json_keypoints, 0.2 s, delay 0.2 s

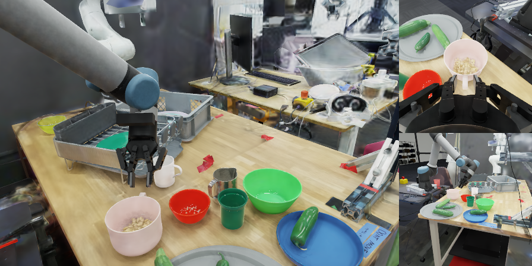R 416 16 119, -43 -48 -77, -74 67 0, 35. Camera 180 -547 521, 55 72 -42, 77 -63 -5
{"arm": {"points": [467.9, 73.5, 211.4, 436.7, -2.0, 119.3, 396.2, 34.9, 119.1]}}

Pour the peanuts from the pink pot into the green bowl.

{"arm": {"points": [467.6, 72.1, 183.5, 436.2, -3.2, 91.3, 395.7, 33.7, 91.2]}}
